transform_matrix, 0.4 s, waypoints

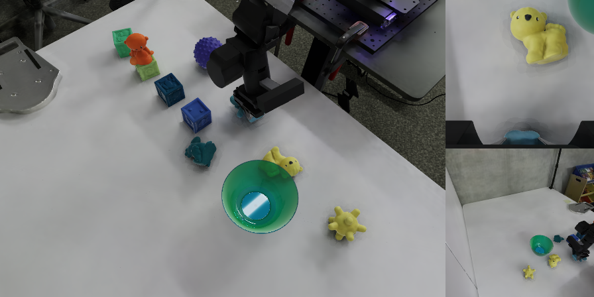R 435 9 32, 5 42 -91, 98 -20 -3, 35. Camera 756 258 627, -29 -34 -89, -75 66 -1
matrix: 0.196 0.979 0.054 0.435 0.887 -0.200 0.416 0.009 0.418 -0.034 -0.908 0.032; gripper: 0.035

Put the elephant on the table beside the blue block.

matrix: 0.166 0.984 0.072 0.438 0.921 -0.180 0.344 0.009 0.351 0.010 -0.936 0.027; gripper: 0.030
